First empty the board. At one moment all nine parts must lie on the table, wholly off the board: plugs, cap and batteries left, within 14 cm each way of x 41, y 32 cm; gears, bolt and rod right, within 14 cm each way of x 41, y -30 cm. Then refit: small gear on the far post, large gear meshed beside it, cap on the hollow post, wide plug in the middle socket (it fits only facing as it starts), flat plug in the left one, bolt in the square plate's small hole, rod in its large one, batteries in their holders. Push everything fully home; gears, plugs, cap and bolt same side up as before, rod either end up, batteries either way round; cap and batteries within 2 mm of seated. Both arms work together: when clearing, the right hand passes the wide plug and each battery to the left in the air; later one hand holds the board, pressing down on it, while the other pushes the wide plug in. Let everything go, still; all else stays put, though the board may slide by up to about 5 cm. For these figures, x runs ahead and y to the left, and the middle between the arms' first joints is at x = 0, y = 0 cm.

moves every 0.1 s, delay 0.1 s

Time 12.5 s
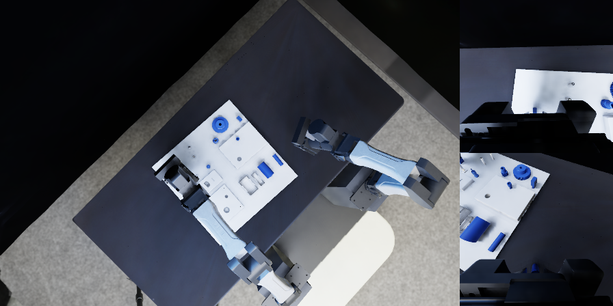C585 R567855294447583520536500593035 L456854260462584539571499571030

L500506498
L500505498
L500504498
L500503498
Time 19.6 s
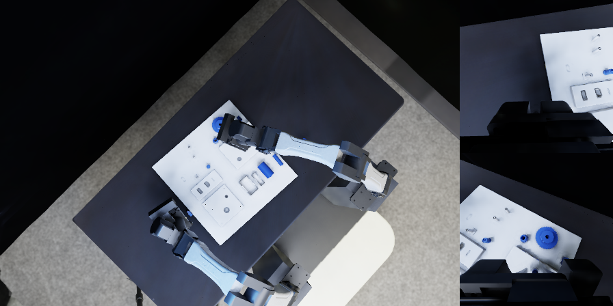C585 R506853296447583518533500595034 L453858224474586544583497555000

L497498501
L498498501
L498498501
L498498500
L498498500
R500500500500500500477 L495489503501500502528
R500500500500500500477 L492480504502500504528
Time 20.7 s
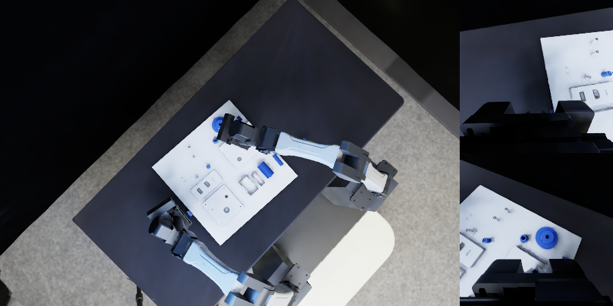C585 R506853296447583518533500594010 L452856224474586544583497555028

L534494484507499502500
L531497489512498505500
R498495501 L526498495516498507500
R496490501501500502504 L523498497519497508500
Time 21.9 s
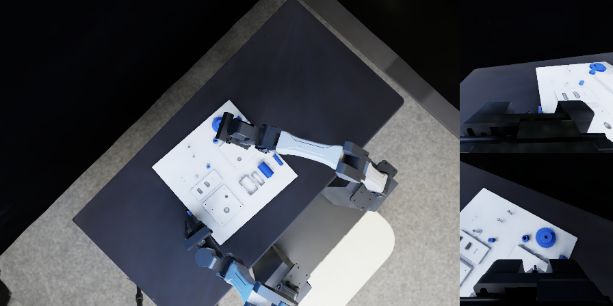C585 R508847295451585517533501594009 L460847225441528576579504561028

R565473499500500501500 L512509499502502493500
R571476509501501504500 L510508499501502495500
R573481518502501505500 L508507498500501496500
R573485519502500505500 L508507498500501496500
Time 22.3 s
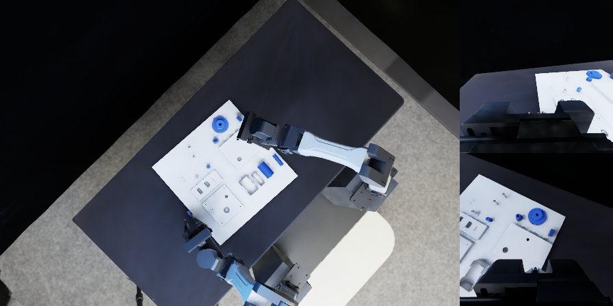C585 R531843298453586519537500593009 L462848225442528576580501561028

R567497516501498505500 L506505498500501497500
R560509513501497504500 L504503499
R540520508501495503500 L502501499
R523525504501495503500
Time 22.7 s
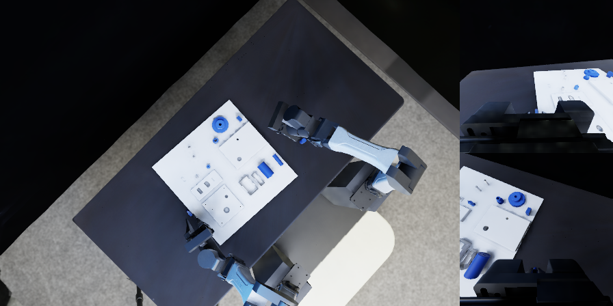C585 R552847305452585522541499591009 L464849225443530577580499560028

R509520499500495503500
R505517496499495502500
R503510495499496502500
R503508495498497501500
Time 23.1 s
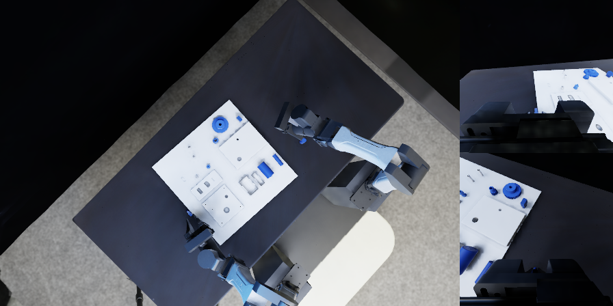C585 R553852306449583523538499592009 L464850225444530577580498560028

R504505495498498500500
R503504496
R503504497
R503504497
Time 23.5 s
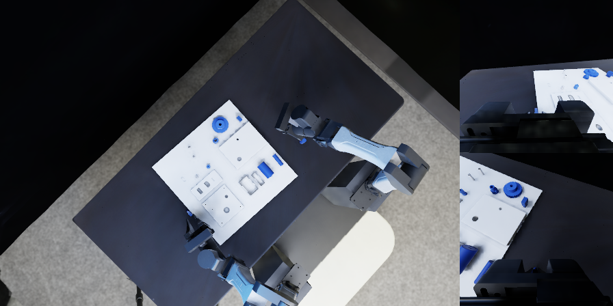C585 R553853305448583522538499593009 L464850225444530577580498560028

R503503497
R502501498
hold
hold
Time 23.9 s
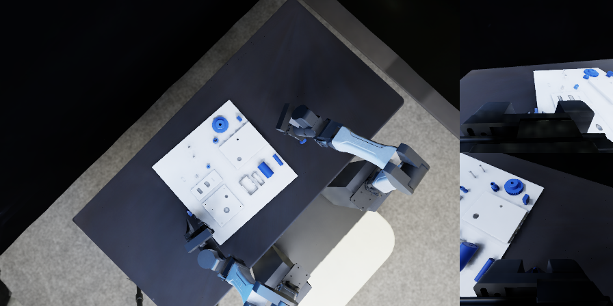C585 R554854304448583520537500593009 L464850225444530577580498560028

hold
hold
R500501500 L498505502
R499503500 L497512505499499499500
R500503500 L496518507
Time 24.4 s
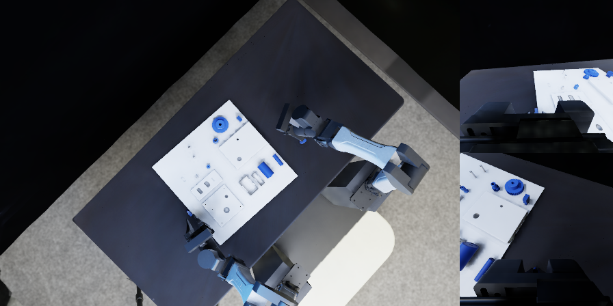C585 R554854304448583520536500593009 L463849225443529577580499560028

L496525509498498498500
R500502500500500499522 L494519510500498500500
R500501500500500500522 L493512512
R500501500500500500514 L495506511
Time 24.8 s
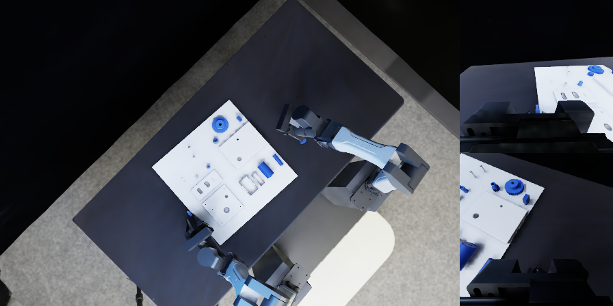C585 R554854304447583520536500593034 L463856225442531576579498561028

L495503510
L495499510
L495499511
R496490503501500501500 L495500511
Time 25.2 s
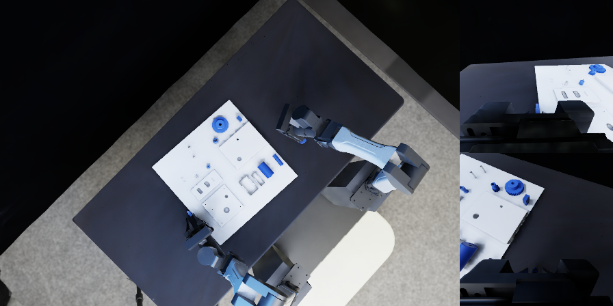C585 R554854304447583520536500593030 L463857225442532575579498562028

R492478506503500503500 L495499511
R489463508504500505500 L496499508
R484447512506500507500 L497499504
R476449511505500506500 L498499502
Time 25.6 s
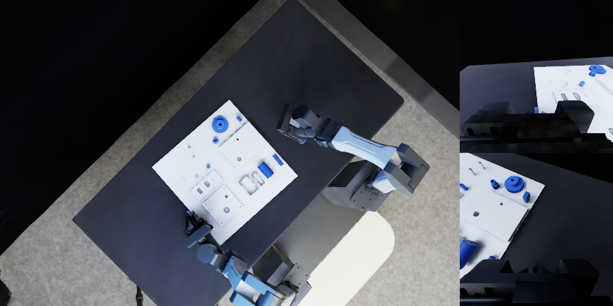C585 R554852304449584519536501593030 L462856228442531576579498561028

R472457509503499504500
R455472507502499503507
R439486503501499502507
R422494495501499503500
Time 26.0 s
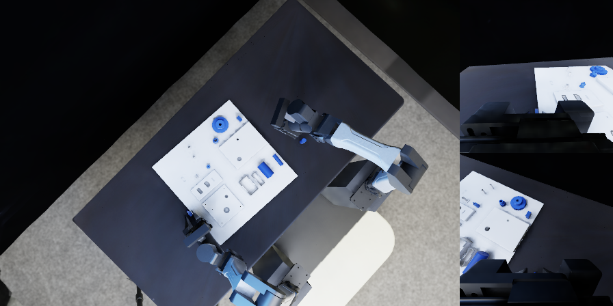C585 R542842306446582518533501594038 L461856228442530575579498561028

R416493490502500504500
R411489487503500505500
R411486486503501506500
R415490486503502505500
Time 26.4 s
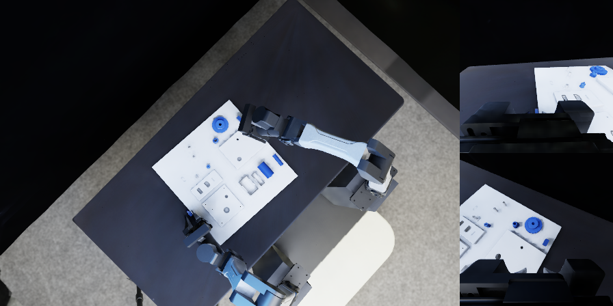C585 R514843301443580515527501596037 L461856228442530575579498561028

R420494486502502504500
R437504487502502502500
R450512489501502501500
R472514494501503501500
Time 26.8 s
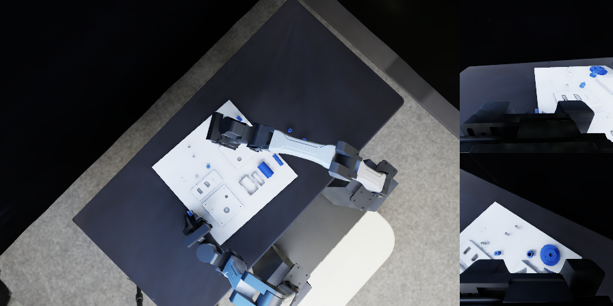C585 R492846296442580514525501597037 L461856228442530575579498561028

R484513499501503502500
R492504502502503502500
R496500501501503501500
R498501500
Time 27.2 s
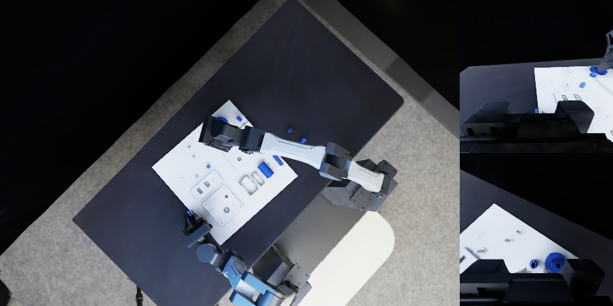C585 R488849296440579515525501597037 L461856228442530575579498561028

R498502500
R498501500
R498501500
R498501500
R498500499
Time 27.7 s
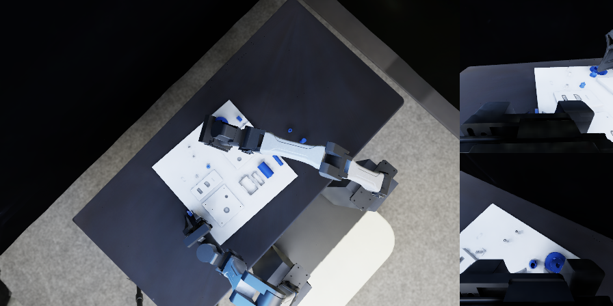C585 R488850296441579516527501596037 L461856228442530575579498561028

R497497498
R497495498
R497495499
R499497500
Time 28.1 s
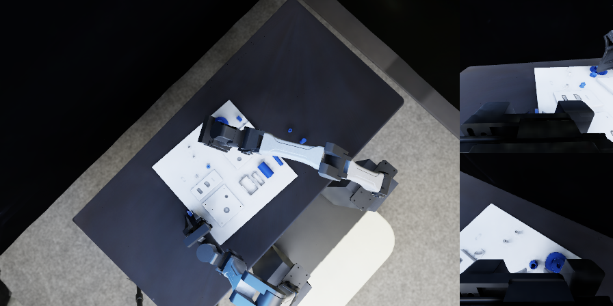C585 R488850295441579517528501596037 L461856228442530575579498561028

hold
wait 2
R499506500 L500502500
R497511499 L500503500
R495515498 L500503500
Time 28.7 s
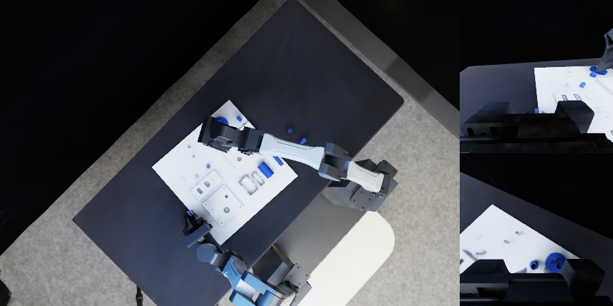C585 R487850295441579517528501596037 L461857228442531575579498561028

R495516498
R496512498 L499498501
R496504499 L499498500
R496498499 L499498500501500501481
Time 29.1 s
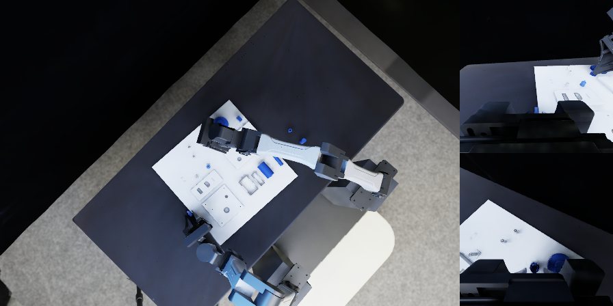C585 R487855295442580516528501596037 L462857228442531575579498561028

R496496500 L499498500501500501481
R496497500 L500500500500500501494
R496497500
R498498500
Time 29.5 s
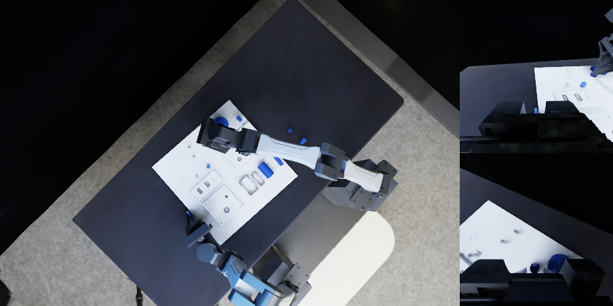C585 R486855295442579516528501596037 L461857228442530576579499561009

R499498500
R499499500
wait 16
L499499498
L497497496
L495495495
L494493494
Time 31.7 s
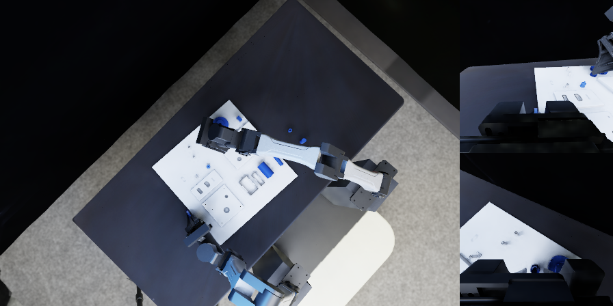C585 R486854295441579517528501596037 L461857228442530576579499561009

L494493495
L494491496
L493490496
L493491496
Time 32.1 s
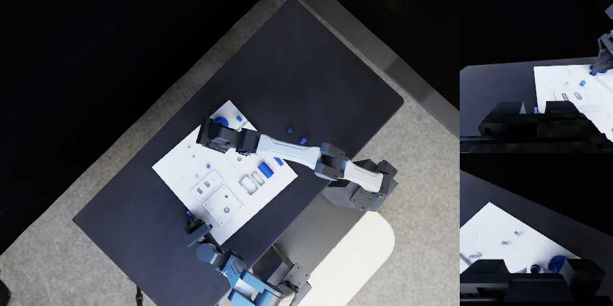C585 R486854295441579517528501596037 L462858228443531576579499561009

L493491496
L493491496
L493491497
L494491499
L495491501
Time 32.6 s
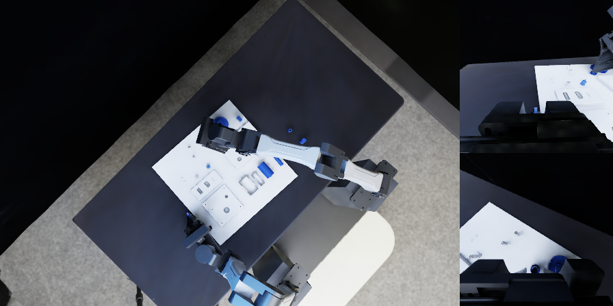C585 R486854295441579517528501596037 L461858226443532575579498561009

L496491502
L496492502
L497494502
L499497501
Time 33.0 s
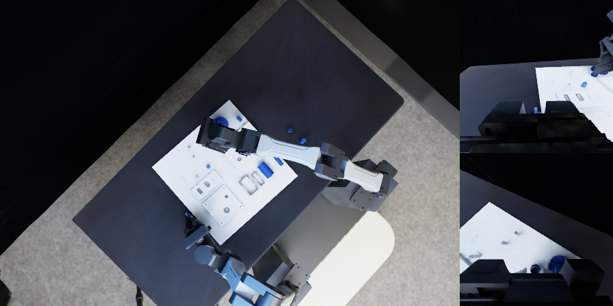C585 R486854295441579517528501596037 L460856227442531576579499561009

hold
hold
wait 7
R501500500500500500470 L498487502502500502500
R501500500500500500470 L496474503503500504500
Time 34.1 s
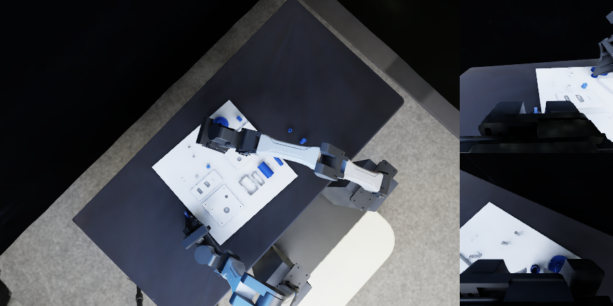C585 R486854295441579517528501596022 L460855227442530576579499561009

R501500500500500500485 L496469503502500504500
R501500500500500500495 L496471502501499502500
R501500500500500500495 L493472504500496500500
R501500500500500500495 L488470506499492499500
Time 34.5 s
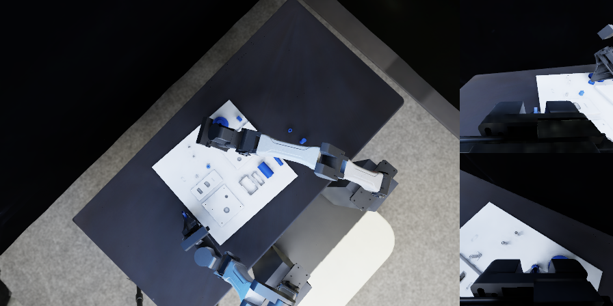C585 R486854295441579517528501596012 L459845227441528576579500561009

L481473509496483495500
L477477511494476491500
R496488501501500502490 L477489510491469485500
R492476502502500504490 L477498504489462481500
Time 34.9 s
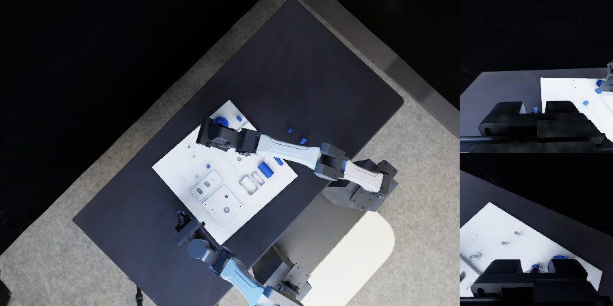C585 R486854295441579517528501596012 L454840230435543562568498573009

R489458503502500506490 L478505500489459478500
R486442504503500508490 L479515498490457476500
R514456500500499501490 L483524495492457474500
R545479495498499492490 L486525495495457474500
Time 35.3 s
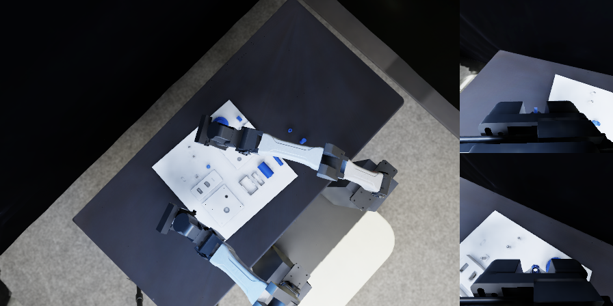C585 R484844296438577518528500596012 L451839230433568532540497592009

R572495497496497488490 L489523497499457474500
R578492504497495493490 L491521499502458475500
R572481522499493502490 L493522497505458475500
R565473532501491508490 L494524493507457474500
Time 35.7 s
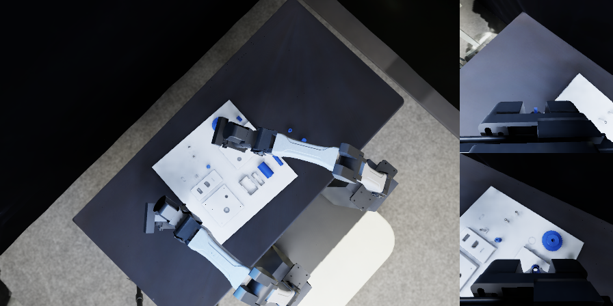C585 R506847294450585514527500596012 L451842227453588502501499600009

R565474536502488509490 L498526491509457473500
R568480533501485508490 L503526494512458471500
R565499528500485506490 L511525496514459470500
R559513524500484505490 L516523497516459470500
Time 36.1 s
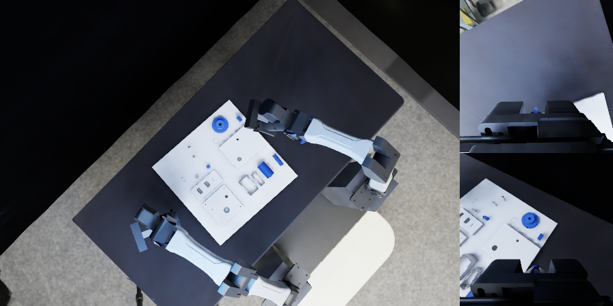C585 R532843310443582512522501598012 L452845220487599493454500589009

R539524514501486504490 L520520498518459469500
R521527507501488505490 L523518499519459469500
R506519501502491505490 L522521501520460470500
R501517496500493503490 L520517503521461473500
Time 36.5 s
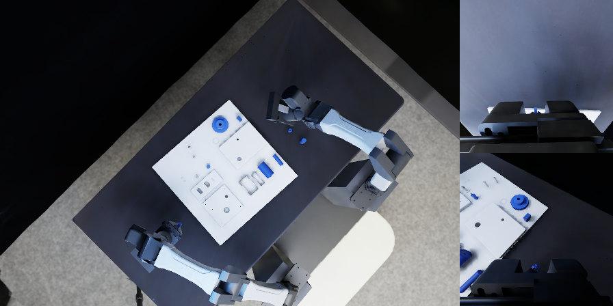C585 R542852315440579509513499599012 L457850216516598511423506563009

R502513495498495501490 L505506510522466483500
R503510495498496500490 L497500513521471489500
R503507496498497500490 L490502514517479495500
R503506497498498500490 L490506512513485496500
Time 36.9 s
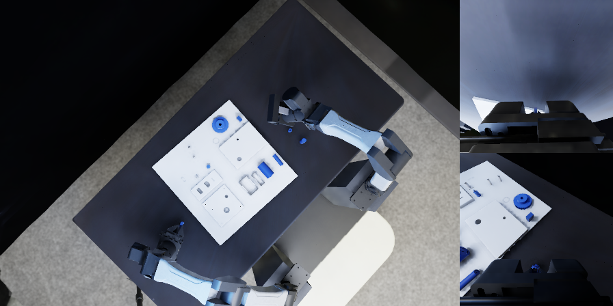C585 R542853315439579508511499599012 L455853218518592534408503540009

R503506497498498500490 L496506508507491496500
R503506497498498500490 L502505504503494495500
R503505498 L505507501501496495500
R502503499 L505508500500497496500
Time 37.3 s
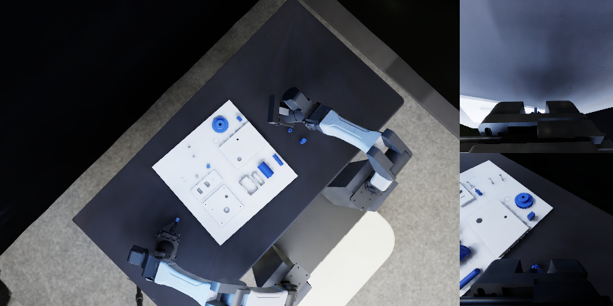C585 R542854314439579506509500600012 L452853221514589544405500531009

L506509499500498496500
L506509498499498496500
L505507498499499497500
L502504499
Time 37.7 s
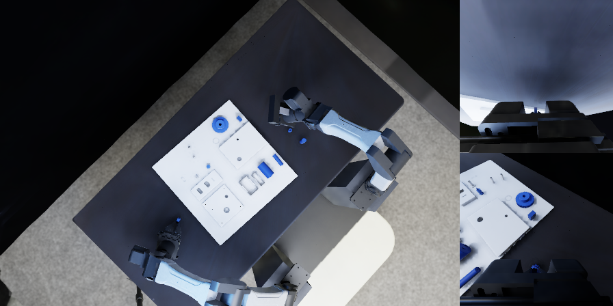C585 R542855314438579505509500600012 L453854221516588544405503530009

L501503499
L501502499
L501502499
hold
hold
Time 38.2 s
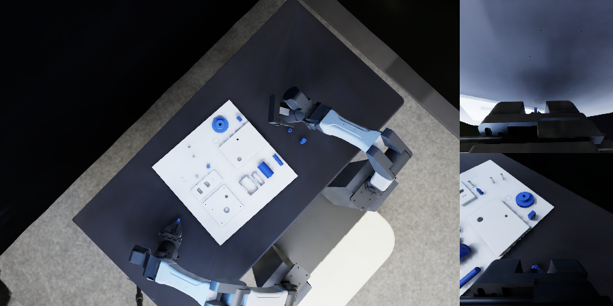C585 R543855314438579505509500600012 L453854220517588544405503530009

hold
R501503500 L500504500502500499500
R500505500 L500507500504500499500
R500506500 L501509501506500498500
R500506501 L502511501506501497500
R500503501 L503511502504501497500
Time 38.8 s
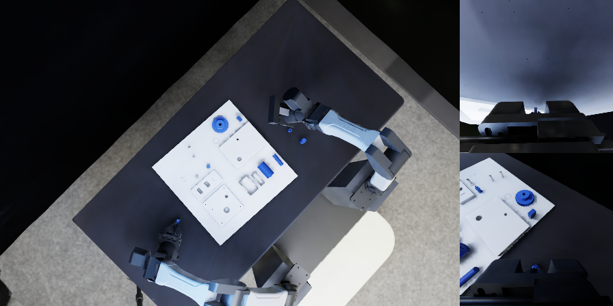C585 R543856314438579505509500600012 L453855220516587548404502528009

R500503500 L503513502503502498500
R500503500499500500522 L504514501501502497500
R500503500499500500522 L504513501500502497500
R500503500500500500519 L504513500500502497500
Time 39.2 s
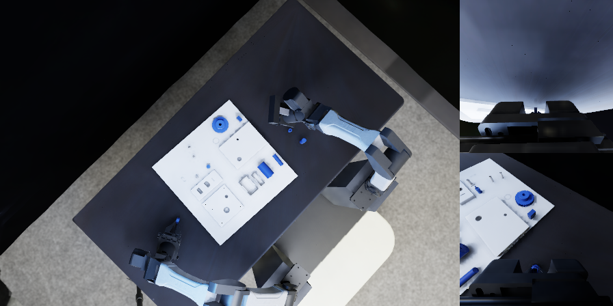C585 R543857314438579505509501600035 L452855220516586549404501528009

L504512500500502497500
L504512500
R499498500 L503510500
L501504500
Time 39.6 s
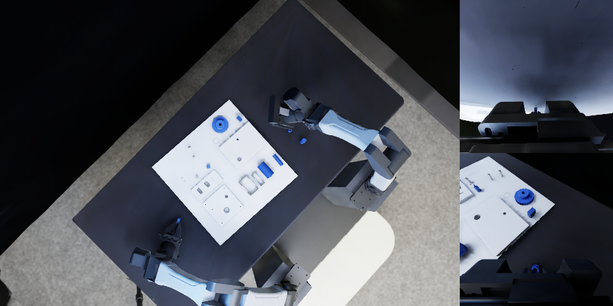C585 R543857314439579505509501600033 L453858220518585549404503529009

hold
R495487503502500502500 L498499501
R492476506503500503500 L498499501
R488457509505500505500 L498499501
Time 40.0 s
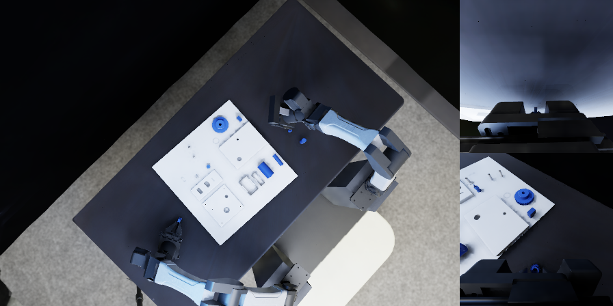C585 R543857314439579504509501600033 L453858220519585549405503530009

R483437513507500508500 L498499501
R477435514507501508500 L498499501
R476441512505502506500 L498499501
R461460509503505503517 L498499500
